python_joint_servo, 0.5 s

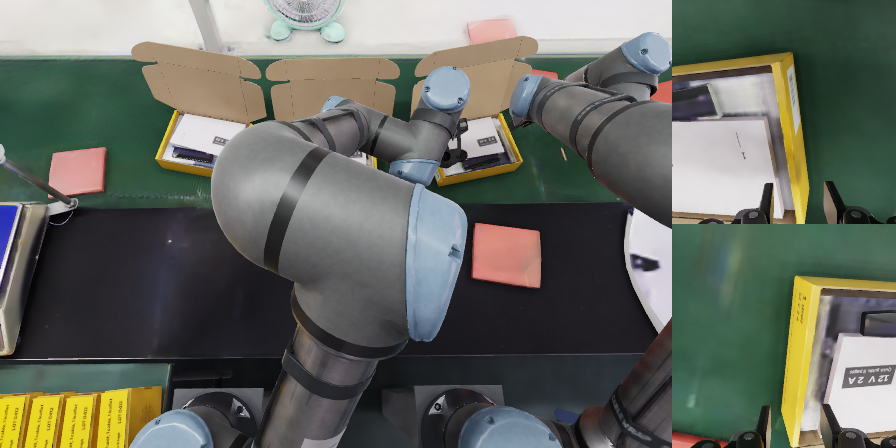R joints -104 -131 -92 -39 108 150, 664 -444 80, 20 27 -94, -31 93 20, 37. L joints -115 -133 -92 -26 88 -212, 618 -229 78, 28 -17 -95, -8 98 -20, 37. Camera 105 10 903, 35 -1 -94, -1 -100 1
right.servo_j([-1.823, -2.295, -1.605, -0.679, 1.882, 2.616])
right.gripper.move(0.037)
left.servo_j([-2.008, -2.330, -1.597, -0.453, 1.537, -3.706])
left.gripper.move(0.037)

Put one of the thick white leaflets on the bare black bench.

right.servo_j([-1.809, -2.338, -1.630, -0.610, 1.880, 2.630])
left.servo_j([-2.004, -2.379, -1.606, -0.397, 1.535, -3.700])
